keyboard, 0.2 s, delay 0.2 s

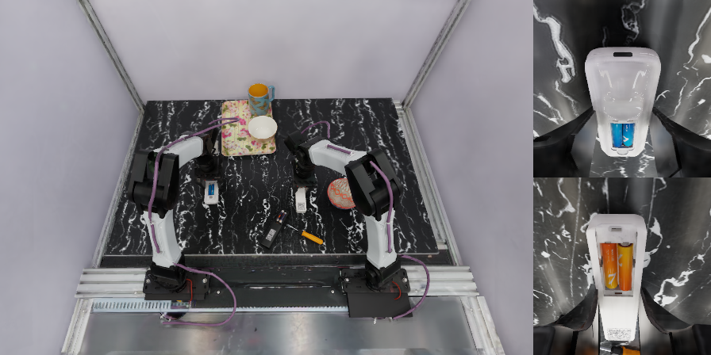R 108 942 494, -4 99 13, 100 4 0, 35. L -216 942 520, -1 99 11, 100 0 6, 48. Camera 958, -1 86 50, 100 1 0

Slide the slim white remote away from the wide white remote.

R> x11 L> x8
